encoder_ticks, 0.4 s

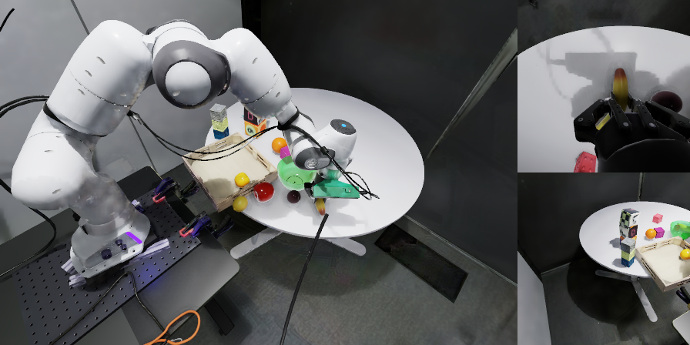R joints -24 48 -5 -99 8 147 -77, 575 -322 21, 0 0 -100, -69 72 0, 30. Camera 55 -542 758, 46 48 -75, 73 -69 0
1773,2599,1987,923,2135,3722,1168,30

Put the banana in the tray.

1765,2584,1983,931,2129,3686,1165,0
